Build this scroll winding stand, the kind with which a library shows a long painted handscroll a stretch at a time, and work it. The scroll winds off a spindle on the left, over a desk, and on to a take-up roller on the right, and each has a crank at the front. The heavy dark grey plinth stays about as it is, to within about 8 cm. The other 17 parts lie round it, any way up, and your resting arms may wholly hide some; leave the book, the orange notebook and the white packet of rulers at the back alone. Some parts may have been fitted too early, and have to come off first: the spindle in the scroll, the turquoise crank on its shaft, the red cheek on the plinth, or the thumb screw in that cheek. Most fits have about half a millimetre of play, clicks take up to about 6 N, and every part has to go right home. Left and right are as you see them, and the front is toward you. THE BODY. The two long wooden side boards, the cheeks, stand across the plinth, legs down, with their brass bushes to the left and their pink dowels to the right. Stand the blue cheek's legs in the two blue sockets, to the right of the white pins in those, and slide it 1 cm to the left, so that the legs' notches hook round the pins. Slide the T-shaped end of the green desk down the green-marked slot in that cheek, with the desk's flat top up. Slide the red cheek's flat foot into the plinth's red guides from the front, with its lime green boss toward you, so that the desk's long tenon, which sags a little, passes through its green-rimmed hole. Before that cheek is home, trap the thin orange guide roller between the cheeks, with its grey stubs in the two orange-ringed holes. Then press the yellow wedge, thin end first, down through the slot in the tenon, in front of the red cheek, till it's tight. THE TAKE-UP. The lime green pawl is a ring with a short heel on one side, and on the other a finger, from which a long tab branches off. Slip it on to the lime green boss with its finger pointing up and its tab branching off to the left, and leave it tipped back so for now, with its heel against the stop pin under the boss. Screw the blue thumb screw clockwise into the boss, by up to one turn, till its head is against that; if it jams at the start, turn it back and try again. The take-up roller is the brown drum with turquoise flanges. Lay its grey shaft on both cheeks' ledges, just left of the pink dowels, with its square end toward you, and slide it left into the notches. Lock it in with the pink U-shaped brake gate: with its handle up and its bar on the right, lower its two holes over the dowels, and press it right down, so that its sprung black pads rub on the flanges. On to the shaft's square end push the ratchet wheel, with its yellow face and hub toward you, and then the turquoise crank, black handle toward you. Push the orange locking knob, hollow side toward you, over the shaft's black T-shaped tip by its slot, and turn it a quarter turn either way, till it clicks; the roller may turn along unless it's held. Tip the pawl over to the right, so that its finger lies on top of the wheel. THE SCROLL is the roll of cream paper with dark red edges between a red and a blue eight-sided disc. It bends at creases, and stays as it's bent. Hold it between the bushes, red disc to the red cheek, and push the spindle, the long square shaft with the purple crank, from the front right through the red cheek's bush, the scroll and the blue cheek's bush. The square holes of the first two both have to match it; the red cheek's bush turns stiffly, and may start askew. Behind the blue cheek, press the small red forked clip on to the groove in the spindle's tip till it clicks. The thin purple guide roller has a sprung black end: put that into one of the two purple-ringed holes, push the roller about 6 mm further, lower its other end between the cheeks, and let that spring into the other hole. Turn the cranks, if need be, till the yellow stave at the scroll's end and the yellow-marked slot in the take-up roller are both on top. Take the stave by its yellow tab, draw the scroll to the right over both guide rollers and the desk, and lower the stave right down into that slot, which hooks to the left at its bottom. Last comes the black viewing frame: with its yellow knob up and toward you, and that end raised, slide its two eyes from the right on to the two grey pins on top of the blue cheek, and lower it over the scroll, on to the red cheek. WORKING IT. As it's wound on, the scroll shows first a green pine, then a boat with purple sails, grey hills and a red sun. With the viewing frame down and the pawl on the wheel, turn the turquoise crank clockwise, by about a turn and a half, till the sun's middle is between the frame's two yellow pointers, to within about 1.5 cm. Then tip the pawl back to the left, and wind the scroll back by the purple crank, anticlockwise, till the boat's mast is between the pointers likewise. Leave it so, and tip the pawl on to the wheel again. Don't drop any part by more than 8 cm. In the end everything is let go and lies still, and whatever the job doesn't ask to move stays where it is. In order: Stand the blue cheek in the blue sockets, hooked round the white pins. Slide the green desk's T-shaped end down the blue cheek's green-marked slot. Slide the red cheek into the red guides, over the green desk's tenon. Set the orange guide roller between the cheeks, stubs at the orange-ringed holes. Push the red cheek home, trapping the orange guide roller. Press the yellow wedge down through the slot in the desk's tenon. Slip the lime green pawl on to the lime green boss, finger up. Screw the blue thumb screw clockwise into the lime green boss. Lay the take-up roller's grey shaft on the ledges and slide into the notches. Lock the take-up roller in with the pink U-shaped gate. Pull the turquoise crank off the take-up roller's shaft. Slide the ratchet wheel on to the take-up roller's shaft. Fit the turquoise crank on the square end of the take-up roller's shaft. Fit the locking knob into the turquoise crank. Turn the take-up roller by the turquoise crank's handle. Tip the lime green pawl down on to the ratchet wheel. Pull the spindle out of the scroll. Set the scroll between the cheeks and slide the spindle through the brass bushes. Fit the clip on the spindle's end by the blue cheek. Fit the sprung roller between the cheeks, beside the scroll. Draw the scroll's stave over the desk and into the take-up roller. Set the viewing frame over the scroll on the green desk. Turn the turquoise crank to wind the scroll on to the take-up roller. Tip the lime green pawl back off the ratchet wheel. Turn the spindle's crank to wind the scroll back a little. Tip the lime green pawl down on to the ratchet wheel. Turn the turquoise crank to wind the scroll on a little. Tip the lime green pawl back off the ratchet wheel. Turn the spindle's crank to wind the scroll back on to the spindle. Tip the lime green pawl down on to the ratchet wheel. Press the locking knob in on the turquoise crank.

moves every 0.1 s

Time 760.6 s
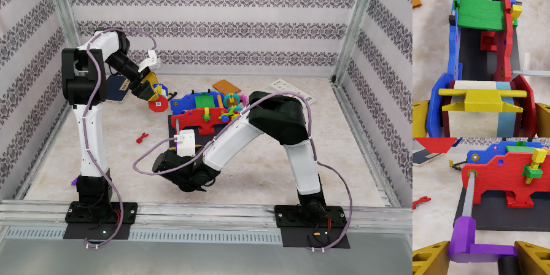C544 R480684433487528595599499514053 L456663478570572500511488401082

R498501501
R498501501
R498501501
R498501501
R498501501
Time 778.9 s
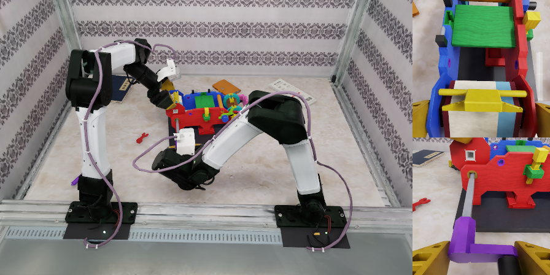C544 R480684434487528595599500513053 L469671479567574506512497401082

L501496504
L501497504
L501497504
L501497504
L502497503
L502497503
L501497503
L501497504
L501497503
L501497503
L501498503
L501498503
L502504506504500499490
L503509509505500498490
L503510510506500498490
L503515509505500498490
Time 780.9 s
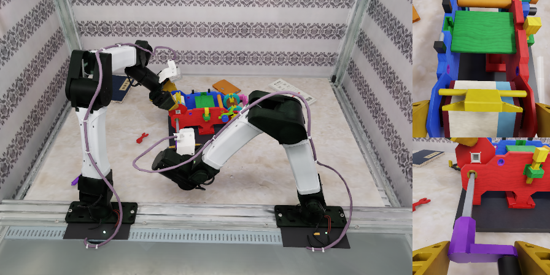C544 R480684434487528595599500513053 L471672479570571507512498401082

L496522501501500503490
L494524499499500503490
L494523499499500504490
L494523499499500504490
L494523499499500504490
L494523499499500504490
L494523499499500504490
L494523499499500504490
L494523499499500504490
L494522499499500504490
L494522499499500504490
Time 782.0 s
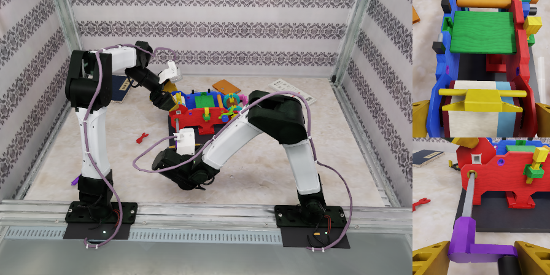C544 R480684434487528595599500513053 L472672479571570508512499401082

L494522499499500504490
L494524492496500502490
L494526487493501501490
L494526483492501501490
L493525481490501501490
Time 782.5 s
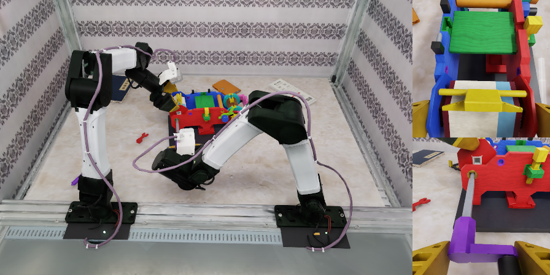C544 R480684434487528595599500513053 L472673479571570508512499401082

L493525481490501501490
L493523481490501502490
L492522484492501502490
L492521487493500502490
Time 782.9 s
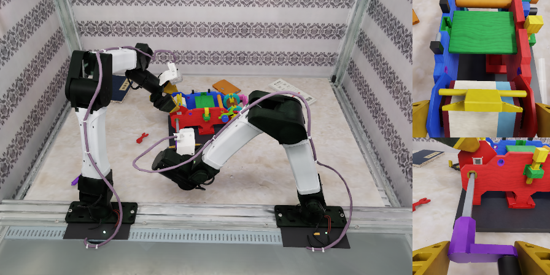C544 R480684434487528595599500513053 L472674479572569508511499401082

L492521490494500502490
L491520493496500502490
L491519496497500502490
L491519496497500502490
L491519496497500502490
L491519496497500502490
L491519496497500502490
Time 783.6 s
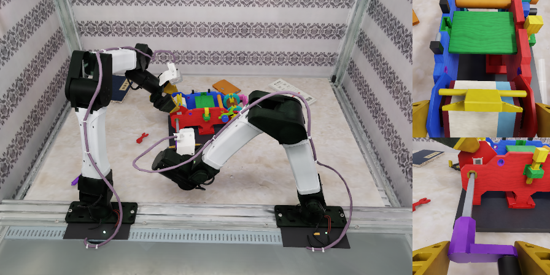C544 R480684434487528595599500513053 L472674479573568508511500401082

L492518496497500503490
L492516496497500504490
L492516496497499504490
L493515496497499504490
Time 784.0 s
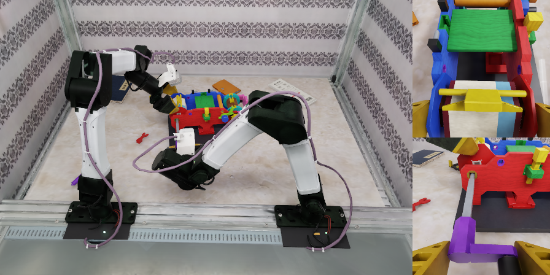C544 R480684434487528595599500513053 L472675479573568508511500401082

L493514496497499504490
L495510497496499504490
L495509497496499503490
L496508497496499503490
L496508496496499503490
L496508497496499503490
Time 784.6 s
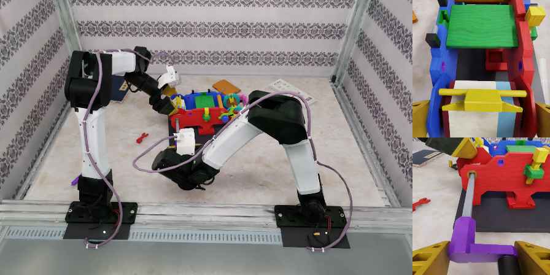C544 R480684434487528595599500513053 L471676479573568508511500401082

L496507497496499503490
L498505497497499502490
L501499497
L503497497
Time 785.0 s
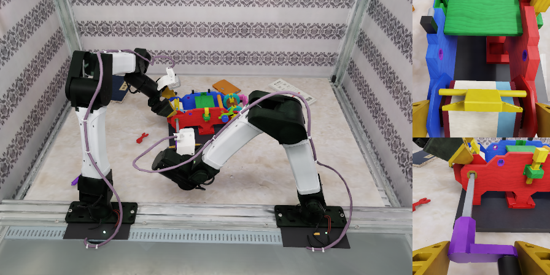C544 R480684434487528595599500513053 L470679479570571508511499401082

L503497497
R500501504502500503490 L502496497
R501502509503499505490 L502495497
R499503511505501504490 L503495497
R497501514505502501490 L504495497
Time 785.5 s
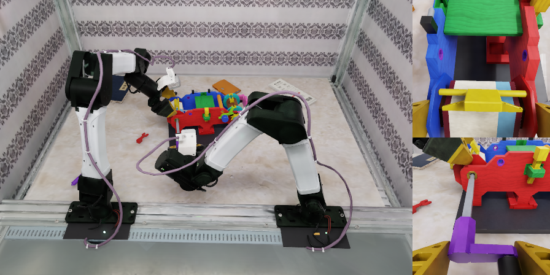C544 R480685435486526595599502514053 L470679479570571508511499401082

R495499515503504497490 L505497498
R495497515502504493490 L505498498
R497495516501503493490 L504499498
R500495516500501494490 L504500498
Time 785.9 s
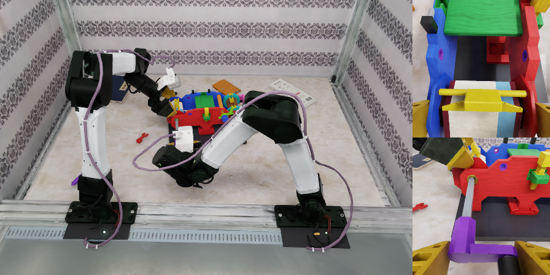C544 R479685438488526596599498513053 L470679479570571508511499401082

R501496512500501496490 L504500498
R501497509501500500490 L502500497
R502499508502499504490 L501500497
R501500508502500507490 L500499497
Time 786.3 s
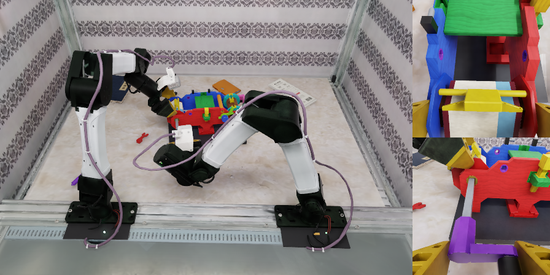C544 R479685439488526596599497514053 L470679479570571508511499401082

R499500507503502509490 L499498497
R498498506501503505490 L500497497
R497497506500504502490 L501495497
R498497506500503500490 L502497497
